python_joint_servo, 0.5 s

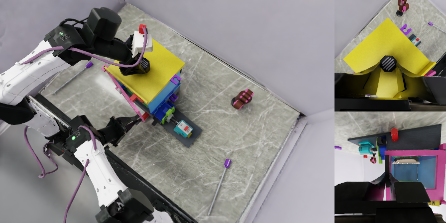R joints 76 120 102 -75 44 -87, 237 43 172, 66 -20 -73, 29 96 -1, 12. L joints -20 101 110 -53 22 20, 409 105 303, 50 -59 -64, -76 -65 0, 44. Camera 201 -149 883, 20 15 -97, 58 -81 0
right.servo_j([1.319, 2.090, 1.783, -1.308, 0.764, -1.516])
right.gripper.move(0.012)
left.servo_j([-0.342, 1.762, 1.922, -0.918, 0.385, 0.350])
left.gripper.move(0.044)

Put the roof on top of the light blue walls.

right.servo_j([1.346, 2.160, 1.883, -1.421, 0.757, -1.396])
right.gripper.move(0.000)
left.servo_j([-0.344, 1.760, 1.910, -0.924, 0.377, 0.358])
left.gripper.move(0.029)
